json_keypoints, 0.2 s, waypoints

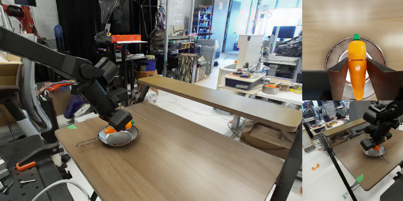R 549 142 46, 49 -4 -87, -3 -100 3, 30. Camera 290 -321 349, 60 70 -37, 76 -65 0
{"arm": {"points": [490.1, 145.9, 150.1, 549.6, 166.6, 44.9, 548.2, 116.5, 46.2]}}

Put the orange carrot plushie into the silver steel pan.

{"arm": {"points": [487.3, 147.7, 135.7, 545.7, 168.6, 30.2, 544.5, 121.0, 30.9]}}
